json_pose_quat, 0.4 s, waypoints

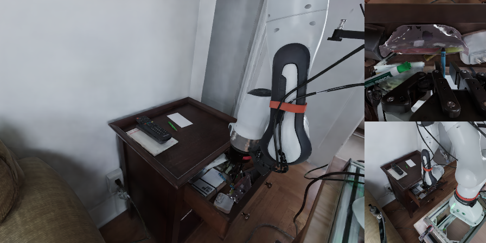R 347 -1 192, 1 1 -100, -1 100 1, 21. Camera 185 462 691, 58 -62 -52, -69 -72 8
{"arm": {"position": [0.347, -0.001, 0.192], "rotation": [0.005, -0.007, 1.000, 0.005], "gripper": 0.021}}

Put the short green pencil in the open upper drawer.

{"arm": {"position": [0.341, -0.001, 0.283], "rotation": [-0.001, -0.006, 1.000, -0.001]}}
